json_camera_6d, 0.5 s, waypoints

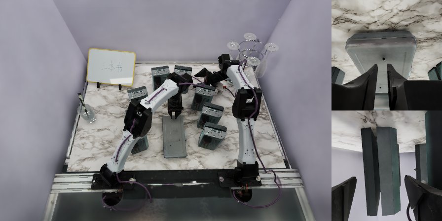R 182 -171 1075, -69 27 68, -19 83 -52, 82. L 43 29 985, -3 51 86, 100 2 2, 18. Camera 940, 1 -50 -87
{"right": {"position": [0.182, -0.171, 1.075], "rotation": [0.703, 0.482, 0.523, -0.186, 0.834, -0.520], "gripper": 0.082}, "left": {"position": [0.043, 0.029, 0.985], "rotation": [0.005, -0.860, 0.511, 1.000, 0.017, 0.020], "gripper": 0.018}}

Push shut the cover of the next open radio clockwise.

{"right": {"position": [0.181, -0.176, 1.066], "rotation": [0.696, 0.473, 0.540, -0.185, 0.845, -0.502], "gripper": 0.082}, "left": {"position": [0.044, 0.028, 0.985], "rotation": [0.005, -0.861, 0.508, 1.000, 0.016, 0.017], "gripper": 0.017}}
